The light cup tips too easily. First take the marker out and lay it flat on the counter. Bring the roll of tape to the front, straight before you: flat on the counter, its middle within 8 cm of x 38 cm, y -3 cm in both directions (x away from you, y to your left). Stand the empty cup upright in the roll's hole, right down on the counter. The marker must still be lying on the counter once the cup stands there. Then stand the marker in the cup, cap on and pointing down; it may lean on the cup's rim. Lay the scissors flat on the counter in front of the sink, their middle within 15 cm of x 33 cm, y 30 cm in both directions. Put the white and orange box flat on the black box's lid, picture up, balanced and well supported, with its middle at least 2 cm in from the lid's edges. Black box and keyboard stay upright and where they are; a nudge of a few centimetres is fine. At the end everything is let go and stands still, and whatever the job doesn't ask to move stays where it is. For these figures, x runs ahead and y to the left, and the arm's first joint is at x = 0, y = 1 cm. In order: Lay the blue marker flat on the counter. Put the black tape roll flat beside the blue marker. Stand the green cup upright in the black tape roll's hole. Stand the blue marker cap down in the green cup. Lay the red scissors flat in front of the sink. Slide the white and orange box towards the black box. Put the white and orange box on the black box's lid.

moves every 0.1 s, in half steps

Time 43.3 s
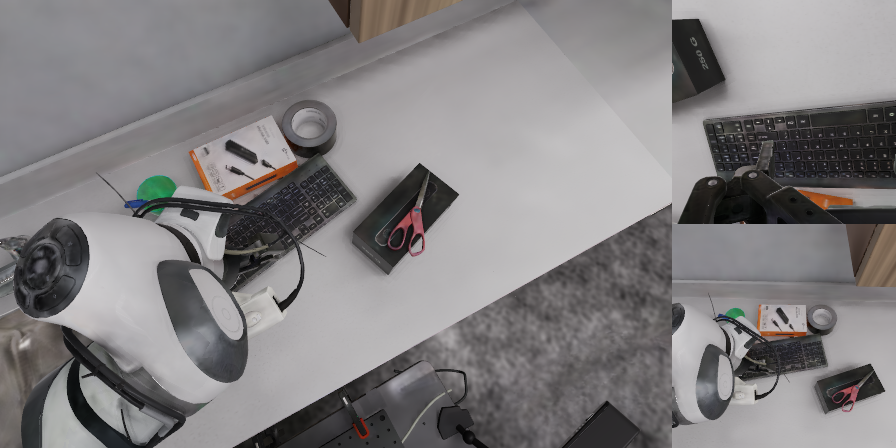C572 R467652281519596520413526458082e506549167

R485502510499508503463
R471504518495516504463
R440508536493530508466
R422510546489540510476
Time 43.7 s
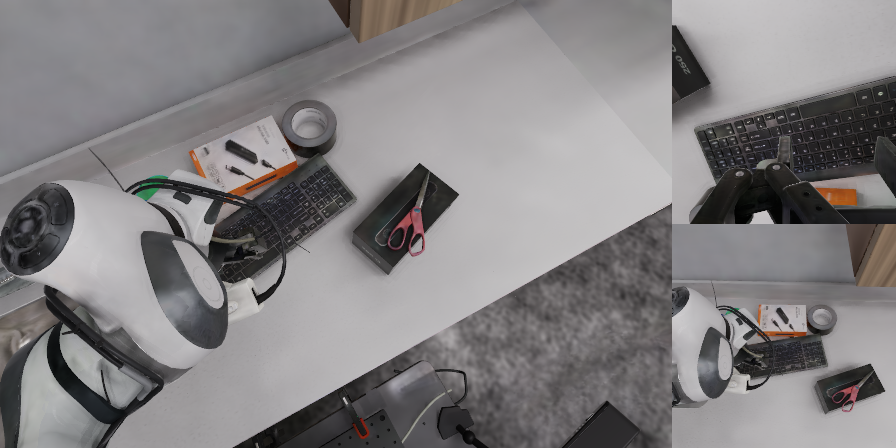C572 R459654286518597514406521472054e502551176

R402510559486550513485
R394512565485558516495
R389510569485560516500
R388512567485560516500
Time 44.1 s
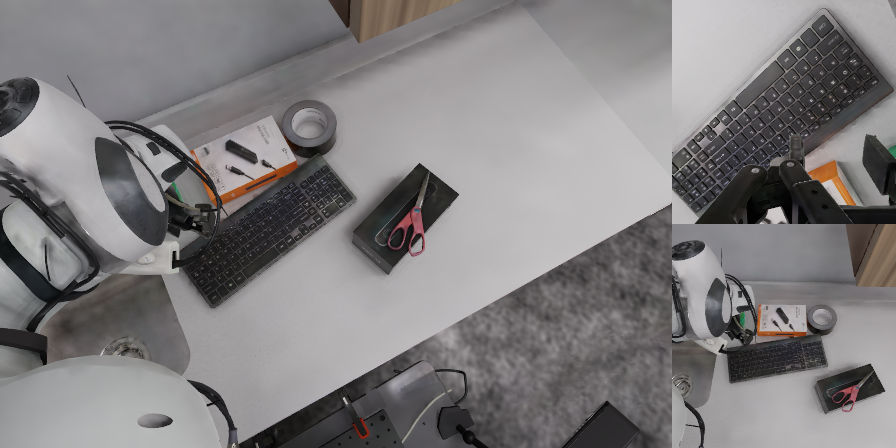C572 R438657299509600499401509513044e492558199

R390508567485560516500
R390508567485560516500
R402508559486552513500
R414508553488544512500
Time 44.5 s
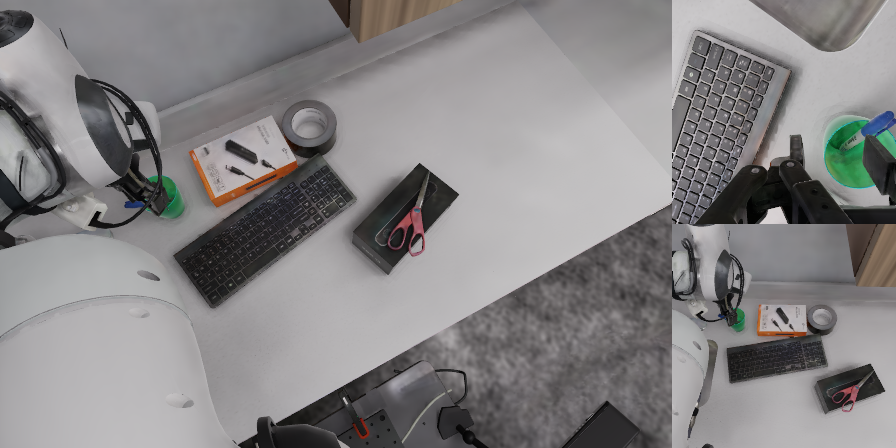C572 R417660311495599489414502551044e483571217

R444502536493530508500
R465498524495518504500
R480498510496510502500
R484498508497506504500
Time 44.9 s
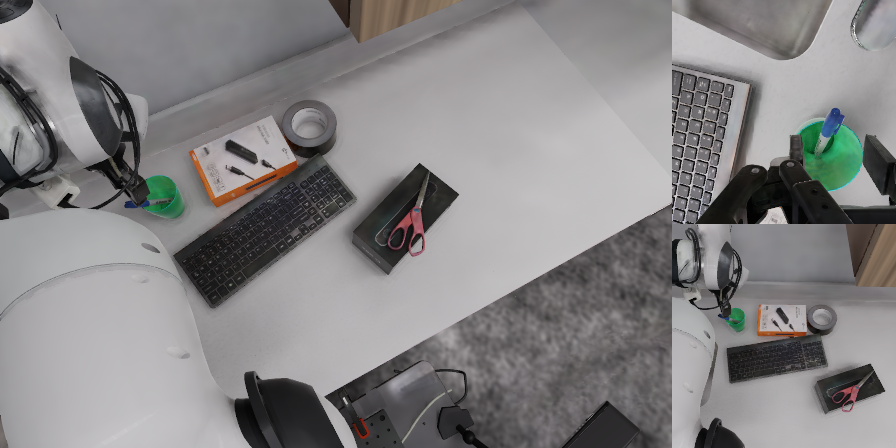C572 R410661316490599487421501562044e479578222

R494500505
hold
hold
hold
R494516496500504500500
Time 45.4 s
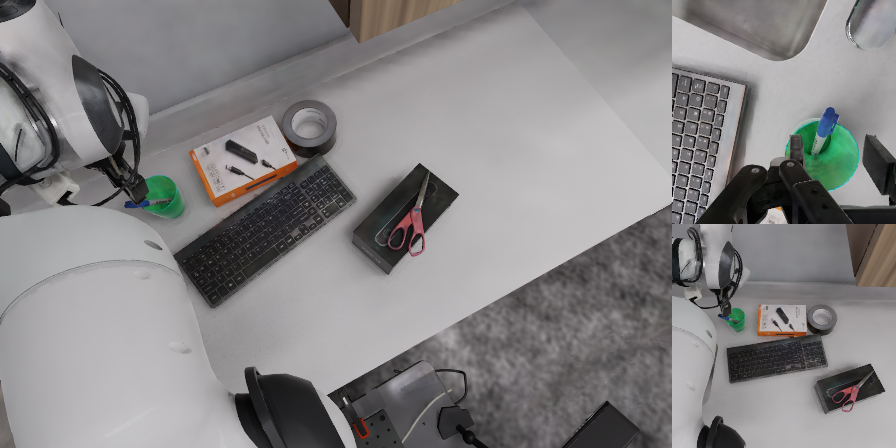C572 R409661316489598486422500563044e478579223

R488536494500508500500
R486552494500508500500
R488552494
R495536498
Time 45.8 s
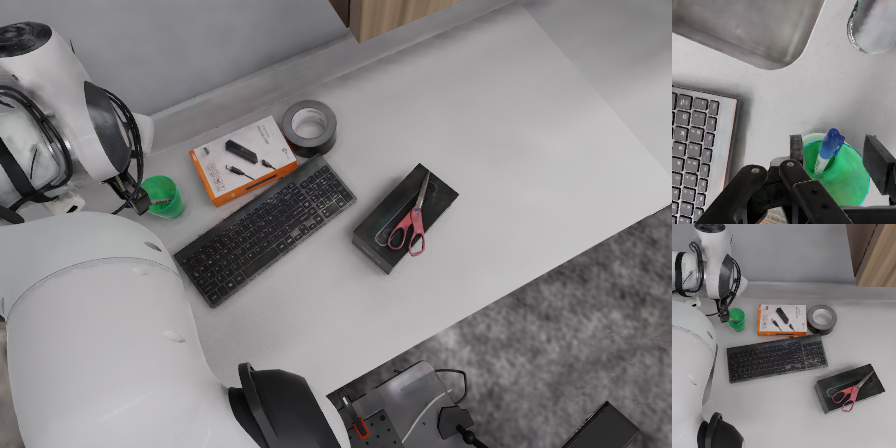C572 R407670315489598486424501566044e477580223

R497526499
R497514499
R497506499
hold
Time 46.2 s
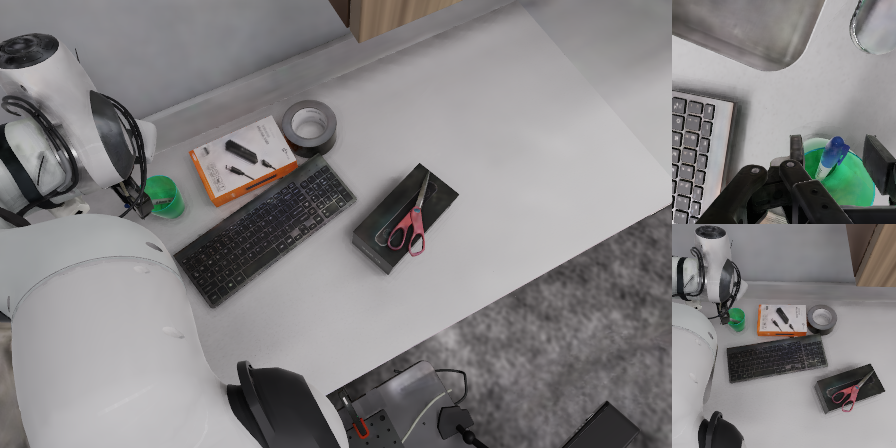C572 R406673314489598486425501566044e477581224

hold
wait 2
R501500502502502499460
R500500500502502499460
R500500500500500500460
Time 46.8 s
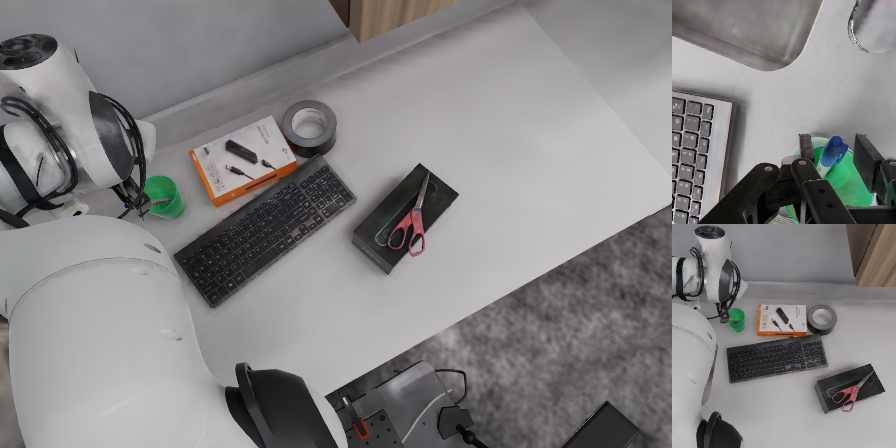C572 R406673315489599487425500566027e477581223

R500500500500500500468
R501500502500500500478
R500500500500500500487
R500500500500500500487
R495482494500500500487
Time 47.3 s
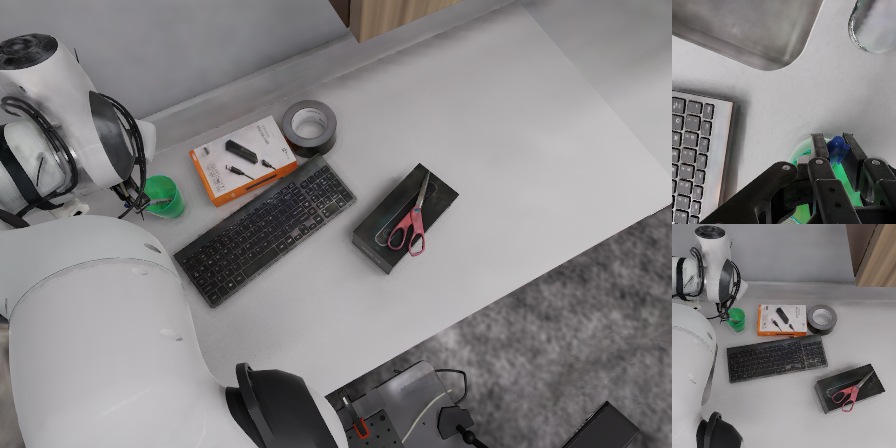C572 R406672315489599487425500566013e477580223

R490466489
R484438481
R482426477
R482414473
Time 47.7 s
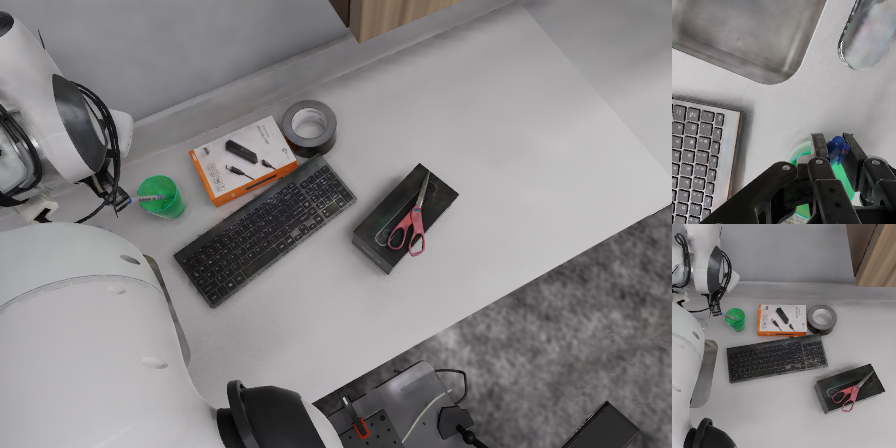C572 R403660311489599487425500566013e477576220

R483408468499502498490
R534440464503522483490
R583476460505540469490
R616528459506546462490
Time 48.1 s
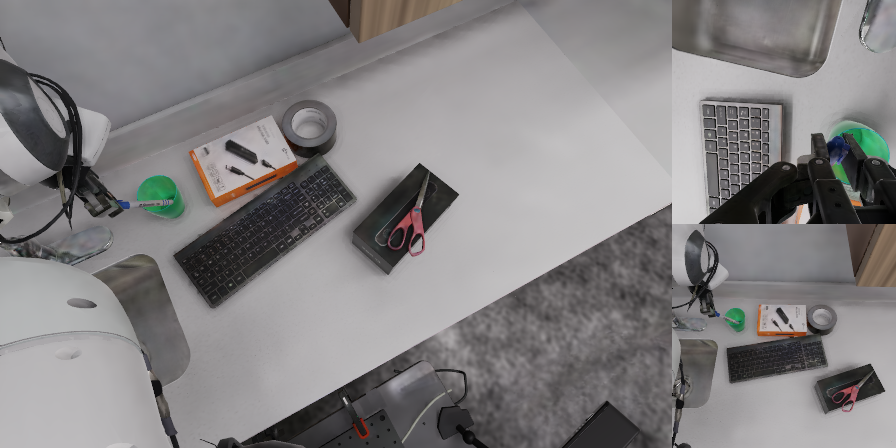C572 R413650304501599489440509580013e480569212

R612548461507546463490
R611560464508546461490
R611558464508548461490
R611552464508548461490
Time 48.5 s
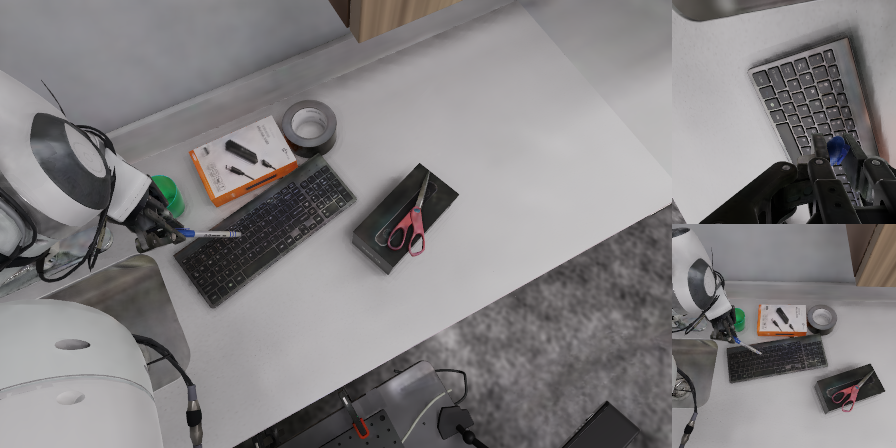C572 R437661296526596488476518595013e482564206

R615552462508548461490
R613554463507550459490
R611552462507550459490
R610552465507548459490
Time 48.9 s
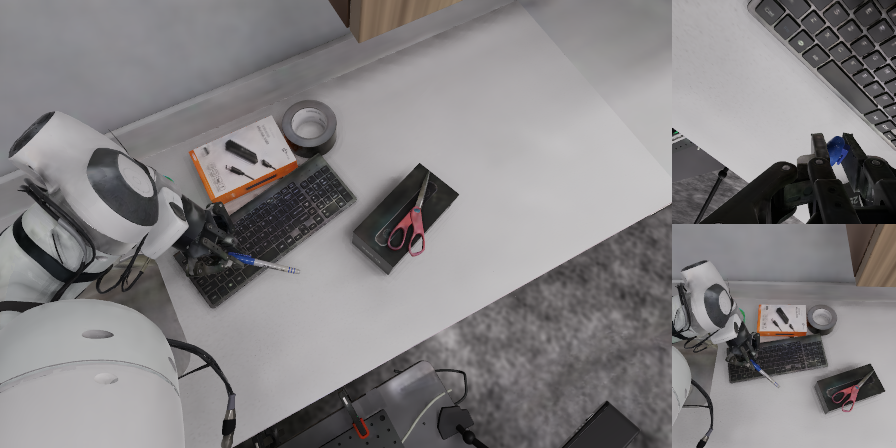C572 R461672287547585478518514597013e482564207

R611554464508546461490
R602552466506542466490
R592546469505538469490
R564550480503526479490
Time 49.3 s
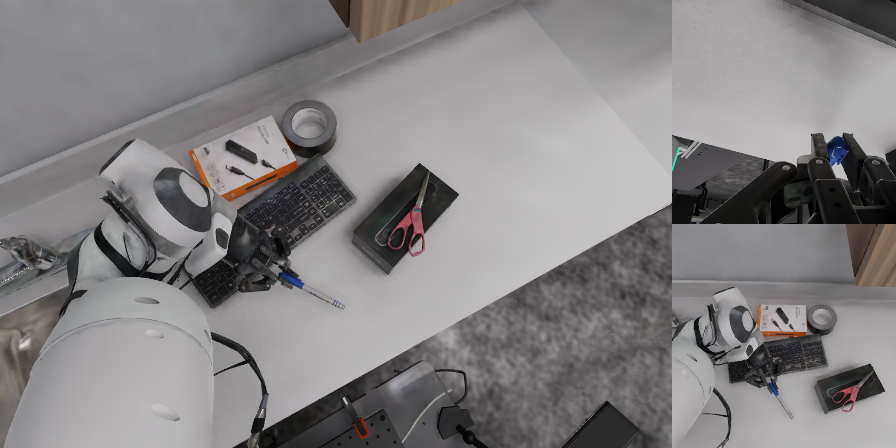C572 R481683280558573465548503587013e481568211

R539556488503514488490
R513550496504506494490
R504540498
R499518503
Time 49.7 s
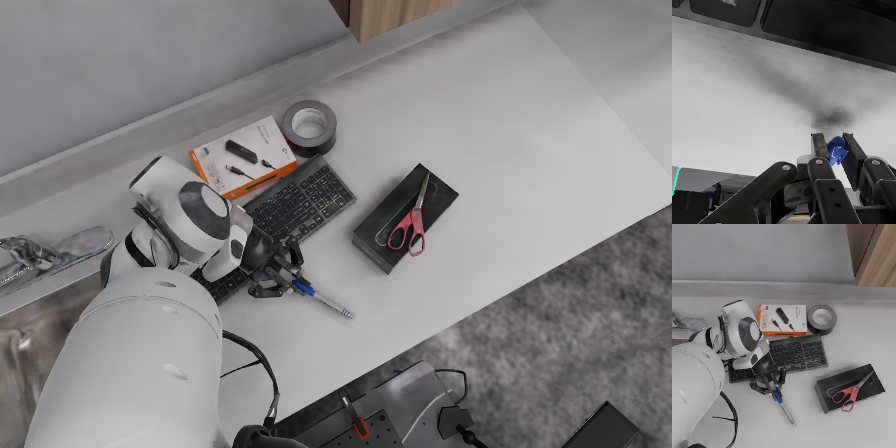C572 R485693279560571463553500585013e479571215

R499504503e487502495
R499496503e489498492
hold
hold
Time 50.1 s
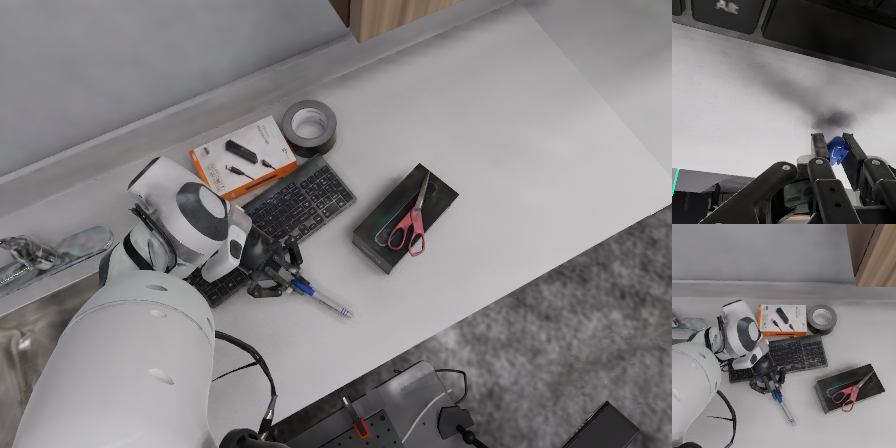C572 R484693279560571464552499585013e477572214

hold
hold
hold
hold
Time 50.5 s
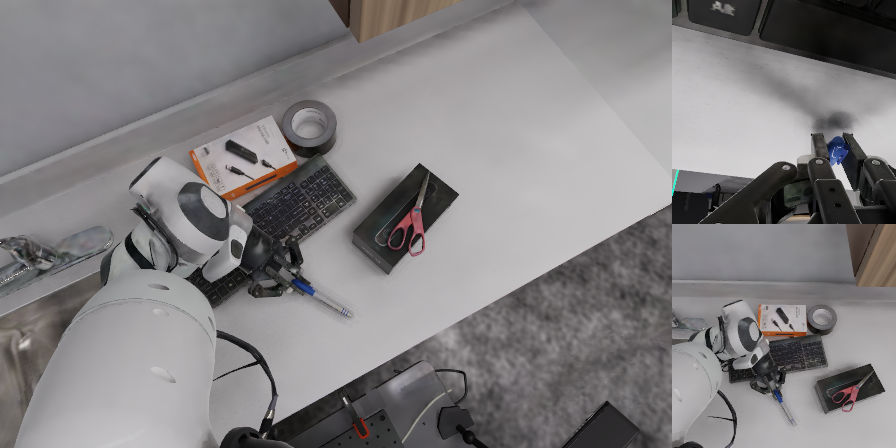C572 R484693279560571464552500585013e477572214

hold
hold
R502500499500500500539
R502498499500500500539
R495474503500500500538
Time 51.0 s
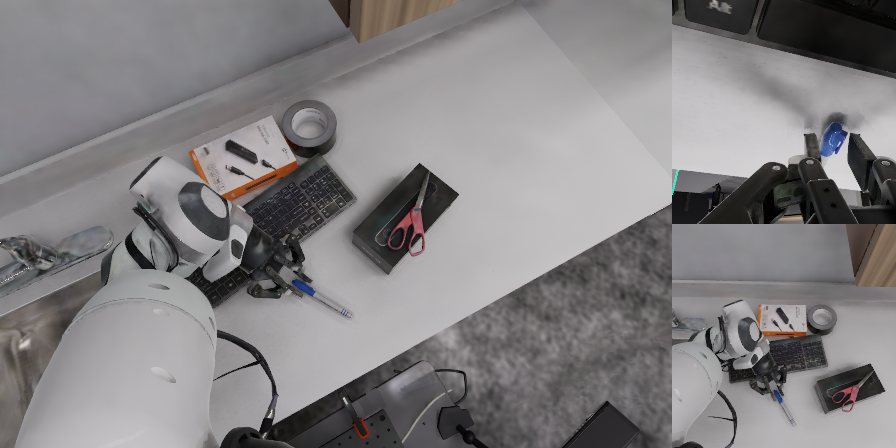C572 R485692280560571464553499585028e477571214

R489450505499500503528
R492438544498482510519
R503446579497466517510e506490490
R517470609499452521500e510496502
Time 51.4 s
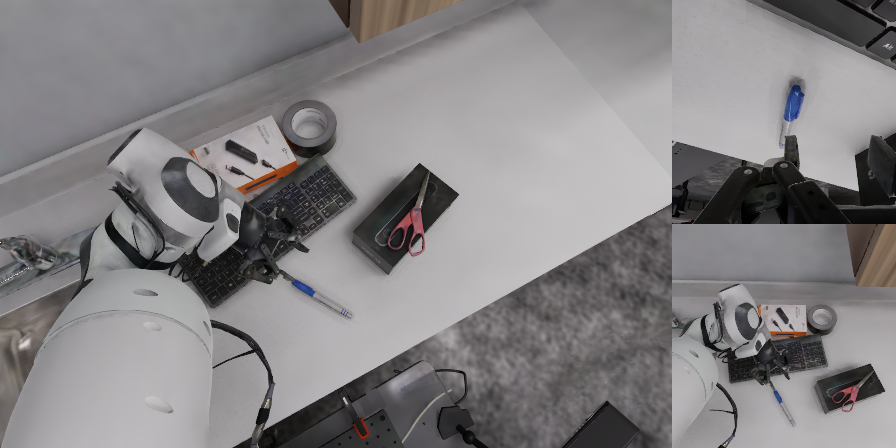C572 R483681291559576473537505593051e480569212

R521484617499444525500
R522490618497442526500
R523486616498442528500
R519484617498442528500
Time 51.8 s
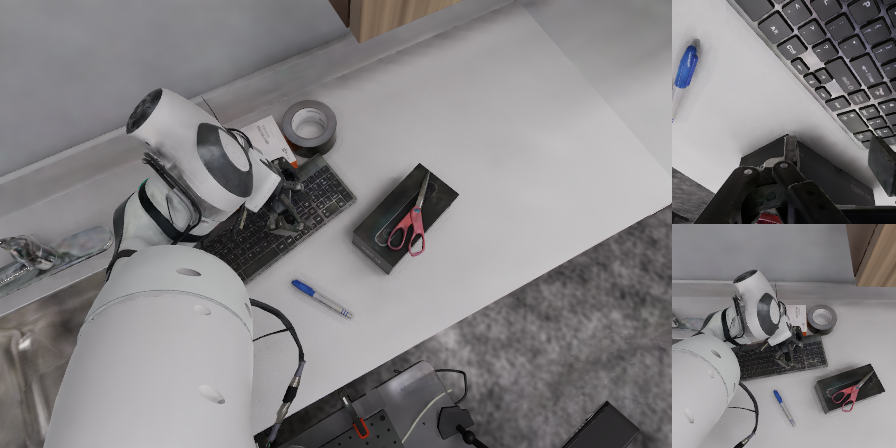C572 R488678316549587495493509599051e485569214

R516488616498442528500
R516490616496442529500
R514490620496442529500
R513490609497448526500
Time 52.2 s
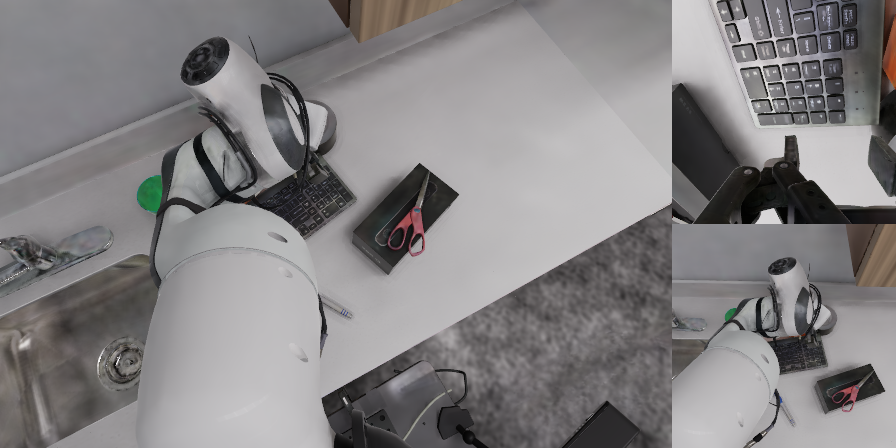C572 R491675340530595511450506587051e491572221

R509490598496454524500
R504494569497468517500
R502496546498482510500
R495498522498490505500
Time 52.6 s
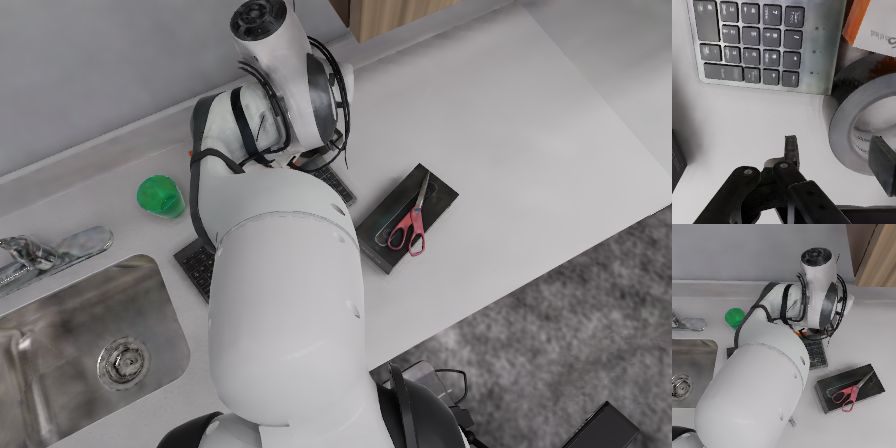C572 R493673353517597514433501574051e496578228

R494498516498492505500
R503500510
R502502504
R497502499
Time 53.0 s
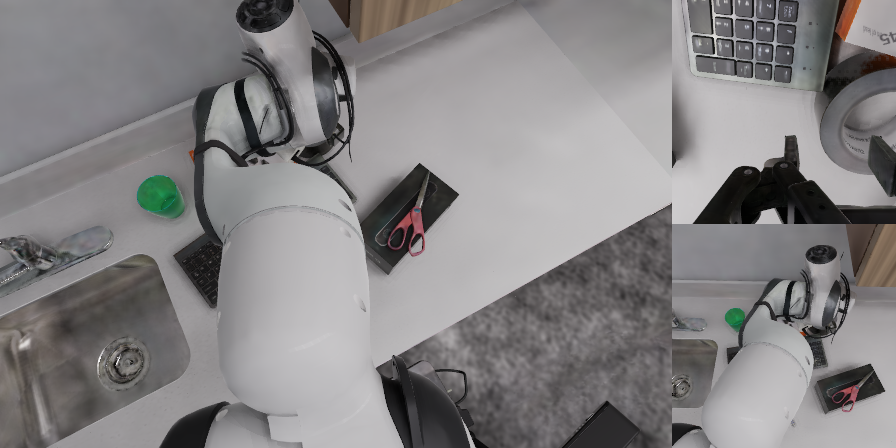C572 R493673355515598514431500572051e497579229

hold
hold
hold
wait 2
R500520504
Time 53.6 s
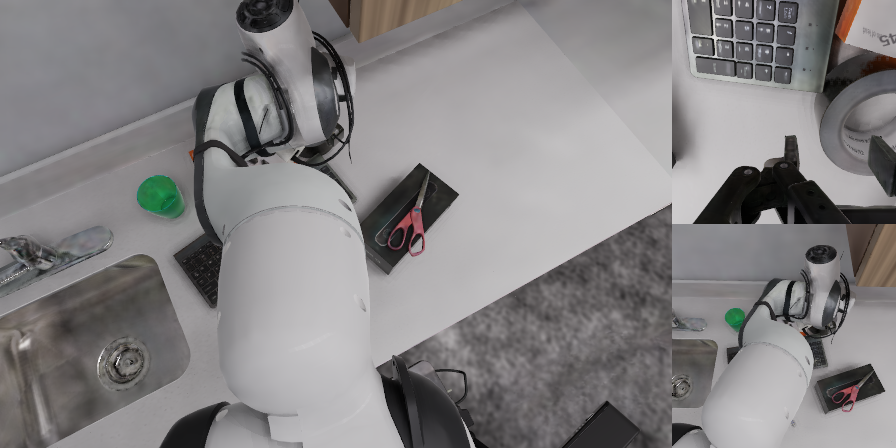C572 R493674355515598514431500573051e497580230

R501538511
R502556517
R503558521
R503548516
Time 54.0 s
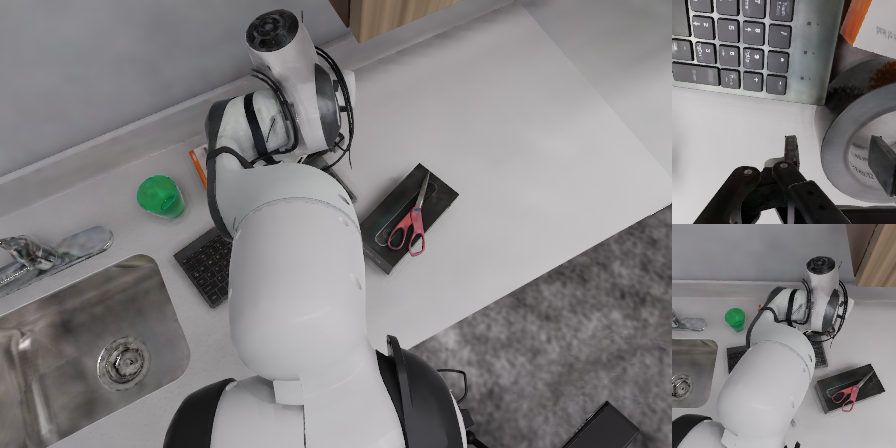C572 R493685357515598514431501573051e497585233

R504542513
R503532510
R502524508
R500510504
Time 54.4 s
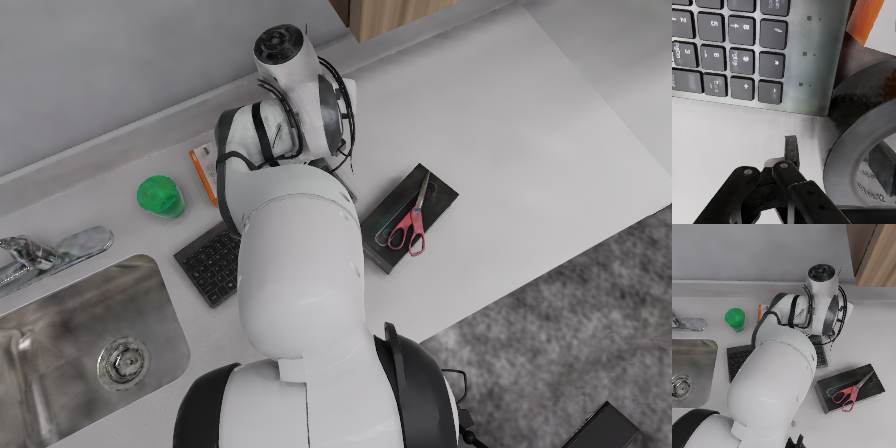C572 R494691358515598514431501573051e497589236

hold
hold
hold
hold
R500500500500500500460
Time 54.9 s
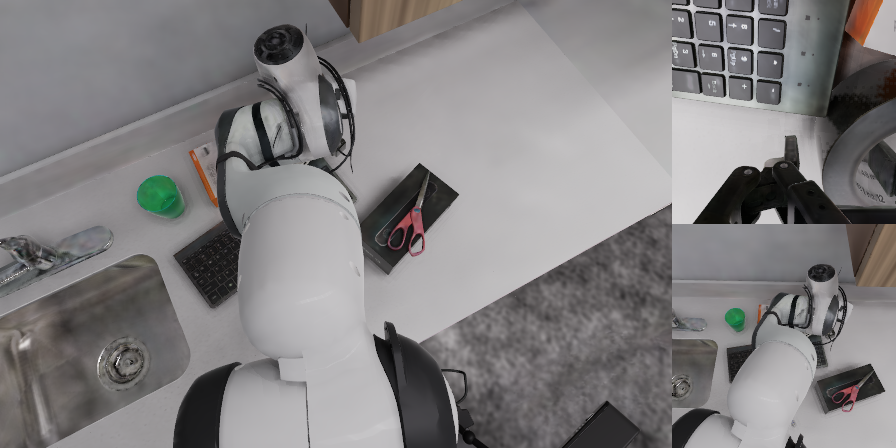C572 R494691359515598514431500573050e497589236

R500500500500500500460
R500500500500500500460
R500500500500500500462
R500500500500500500471
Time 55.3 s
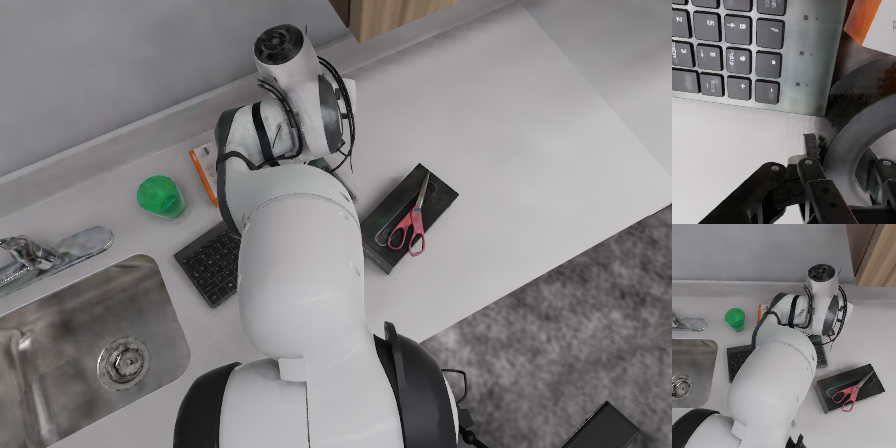C572 R494691359515598514431500573024e497589236

R500500500500500500475
R500500500500500500475
R502476499500500500475
R502454499
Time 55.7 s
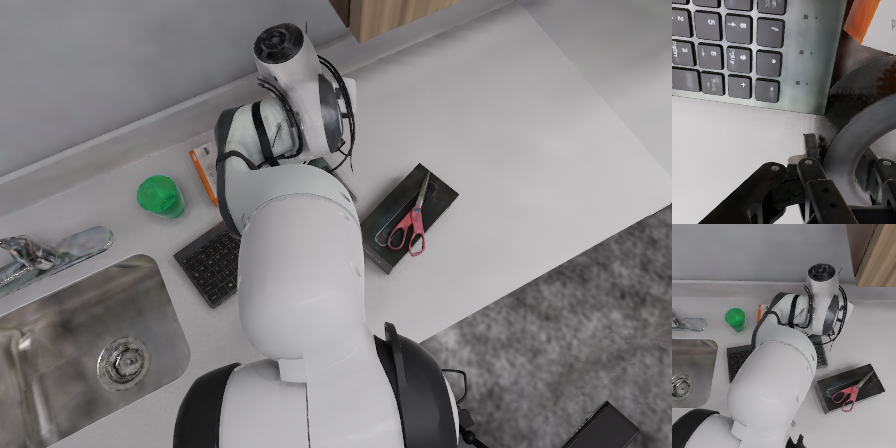C572 R494689359515598514431500573024e497587234

R517430472501498493490
R531426445501496488490
R548434415502496481490
R551440409504496480490
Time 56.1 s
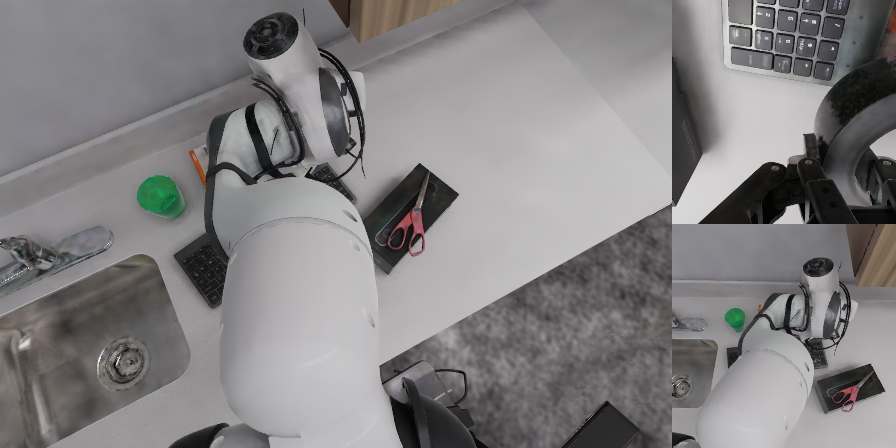C572 R501674347524596515430506571024e498573223

R543452397502490481490
R531460389502484486490
R511476381500474491490
R496488377500468496490
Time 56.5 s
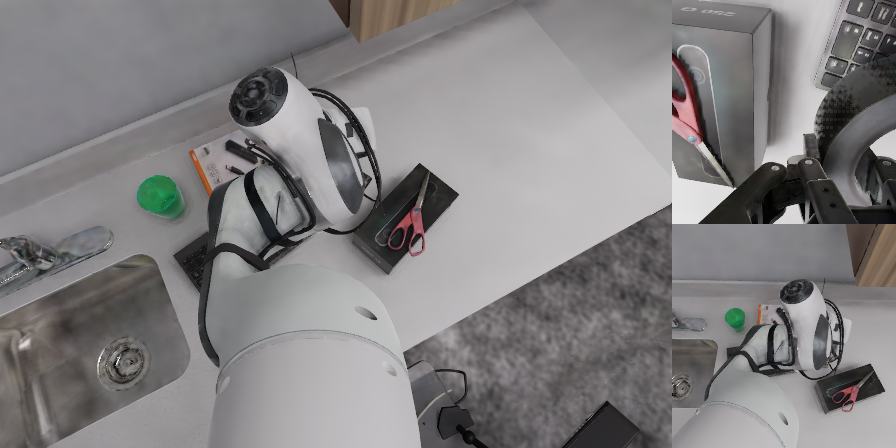C572 R506668324530594518421513560024e501559203

R478506377499464503490
R472512382498460505490
R463518387496458506490
R458522389497458508490
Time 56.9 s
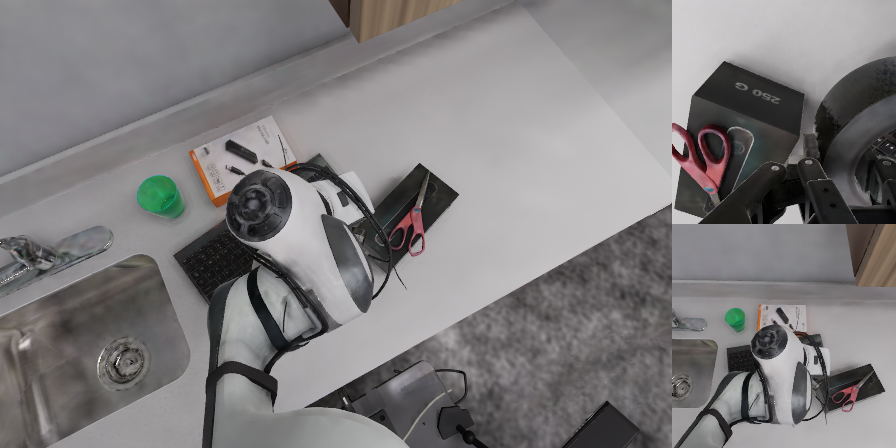C572 R499671299521595523406512533024e507551183

R451526390496456511490
R453528389494456512490
R453526394494456512490
R449526394496458511490
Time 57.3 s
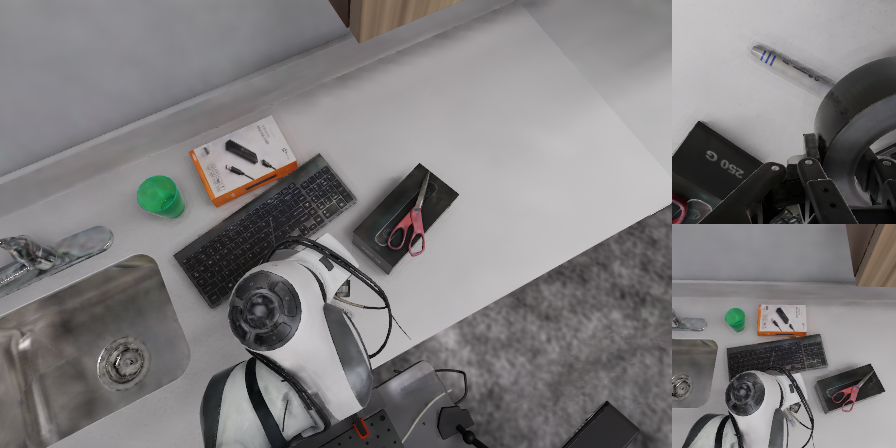C572 R489677276506597523400506501024e512550168

R454526400496462511490
R460524408495464509490
R471532441497474508490
R479544461498486505490
